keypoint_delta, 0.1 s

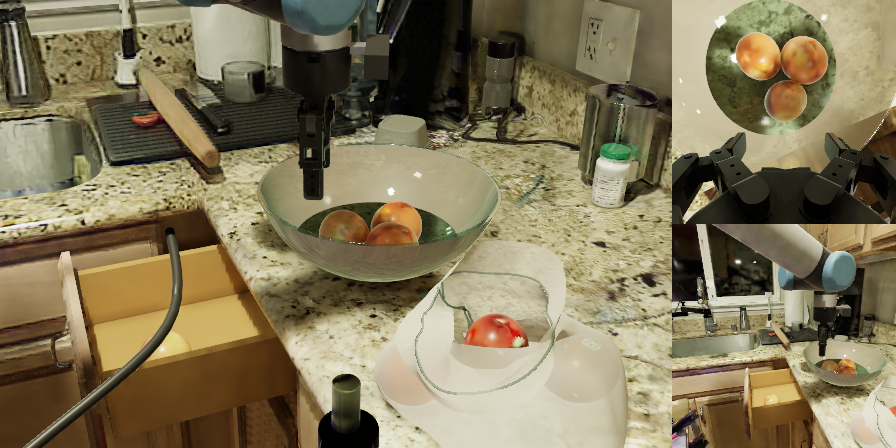R -22 367 829, -1 100 -1, -7 -1 -100, 85. Camera 488, 0 46 89, 100 0 0

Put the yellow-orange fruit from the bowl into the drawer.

R529507494486499507517501498
